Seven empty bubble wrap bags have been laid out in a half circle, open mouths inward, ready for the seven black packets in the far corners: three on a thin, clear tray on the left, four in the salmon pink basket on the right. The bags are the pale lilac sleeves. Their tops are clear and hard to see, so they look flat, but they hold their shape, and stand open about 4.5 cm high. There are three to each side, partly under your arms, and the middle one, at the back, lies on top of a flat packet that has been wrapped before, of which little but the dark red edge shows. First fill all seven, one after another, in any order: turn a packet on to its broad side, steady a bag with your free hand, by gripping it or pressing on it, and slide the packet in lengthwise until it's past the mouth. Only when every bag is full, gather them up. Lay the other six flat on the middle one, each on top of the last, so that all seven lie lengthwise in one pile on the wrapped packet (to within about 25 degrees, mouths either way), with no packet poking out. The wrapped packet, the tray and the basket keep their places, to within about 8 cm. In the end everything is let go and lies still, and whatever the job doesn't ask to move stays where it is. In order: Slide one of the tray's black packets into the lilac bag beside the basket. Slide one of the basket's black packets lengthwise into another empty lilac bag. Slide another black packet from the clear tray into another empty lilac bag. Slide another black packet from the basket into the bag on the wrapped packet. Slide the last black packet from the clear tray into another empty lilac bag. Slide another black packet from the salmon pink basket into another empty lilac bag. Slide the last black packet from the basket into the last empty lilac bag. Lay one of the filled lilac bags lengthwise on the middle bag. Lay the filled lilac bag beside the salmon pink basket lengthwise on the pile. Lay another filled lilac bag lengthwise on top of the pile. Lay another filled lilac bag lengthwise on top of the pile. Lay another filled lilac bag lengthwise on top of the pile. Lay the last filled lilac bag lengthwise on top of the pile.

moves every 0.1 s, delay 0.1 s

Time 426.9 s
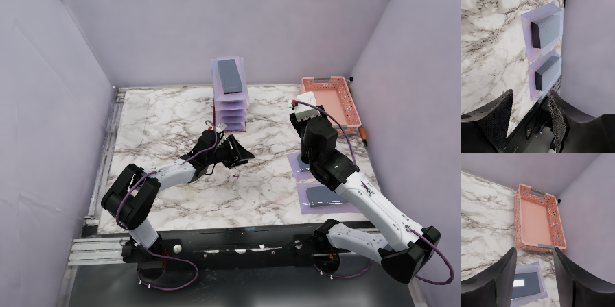C561 R568656373514513598586449495043 L522710362581539543544410499042

R528494490494501517500 L551501497496512480500
R527495490494501517500 L552496499498512479500
R525495490493500517500 L552495498498512478500
R524497490493500517500 L547503497499511481500
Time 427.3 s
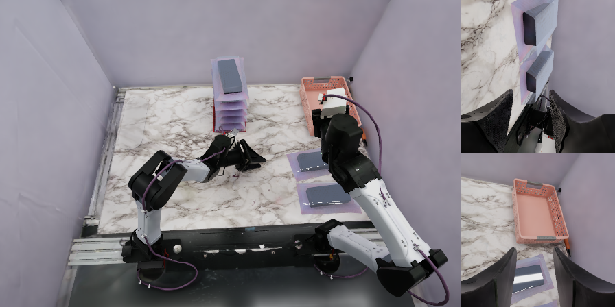C561 R579653370517516597593465489043 L534718363589530534531405504042

R523497490493499518500 L541510497499509485500
R520497490493499517500 L535513496500508487500
R512499492494497514500 L527506496501506490500
R507499494494496512500 L526500497502505492500
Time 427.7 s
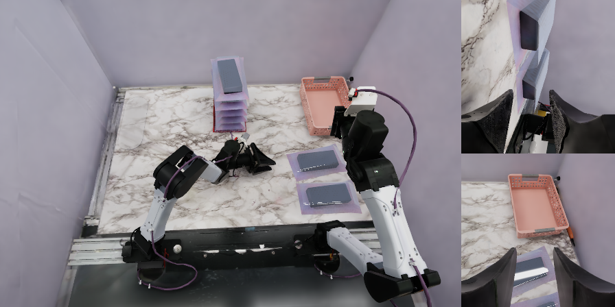C561 R590651367520521596597480484043 L545726364593522528521402507042

R505500495495496511500 L525496498503504493500
R507499495495497510500 L526494499504504494500
R506497496496498509500 L523498499503503496500
R503498497496497507500 L519502498501502498500
